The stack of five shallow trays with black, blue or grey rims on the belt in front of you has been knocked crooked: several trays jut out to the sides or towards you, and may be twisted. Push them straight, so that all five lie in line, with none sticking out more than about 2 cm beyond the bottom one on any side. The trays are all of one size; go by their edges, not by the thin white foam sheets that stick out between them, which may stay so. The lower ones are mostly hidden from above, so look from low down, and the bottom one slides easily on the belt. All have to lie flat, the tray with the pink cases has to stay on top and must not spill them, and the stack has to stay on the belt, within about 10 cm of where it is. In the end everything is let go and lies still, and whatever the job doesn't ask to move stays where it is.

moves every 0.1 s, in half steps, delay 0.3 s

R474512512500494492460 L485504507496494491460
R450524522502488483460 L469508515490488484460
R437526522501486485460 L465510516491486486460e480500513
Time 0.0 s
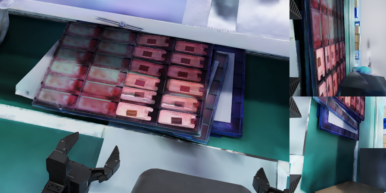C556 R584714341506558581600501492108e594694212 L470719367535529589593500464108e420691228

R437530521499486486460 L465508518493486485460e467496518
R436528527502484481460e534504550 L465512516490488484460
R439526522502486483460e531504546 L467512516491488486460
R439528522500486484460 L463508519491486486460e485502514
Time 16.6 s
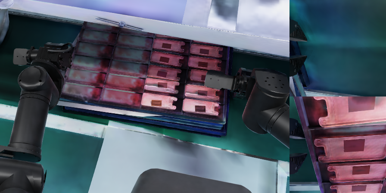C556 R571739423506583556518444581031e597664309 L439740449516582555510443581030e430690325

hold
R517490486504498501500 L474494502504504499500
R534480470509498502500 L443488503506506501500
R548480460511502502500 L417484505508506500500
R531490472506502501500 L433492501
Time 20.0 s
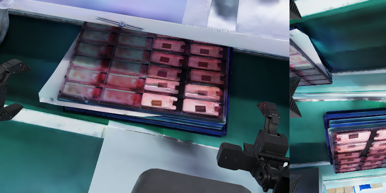C556 R571710373503557582520419555108e628667271 L417710403534564569528423558108e403697275

hold
hold
hold
hold
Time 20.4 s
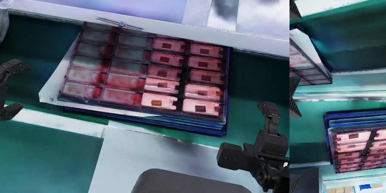C556 R571710373503557582520419555108e628667271 L417710403534564569528423558108e403697275

hold
hold
hold
hold
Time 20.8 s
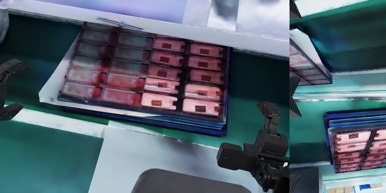C556 R571710373503557582520419555108e628667271 L417710403534564569528423558108e403697275

hold
hold
hold
hold
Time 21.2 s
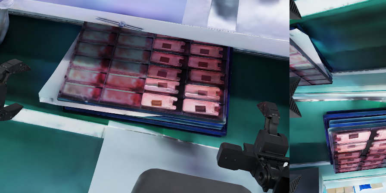C556 R571710373503557582520419555108e628667271 L417710403534564569528423558108e403697275

done
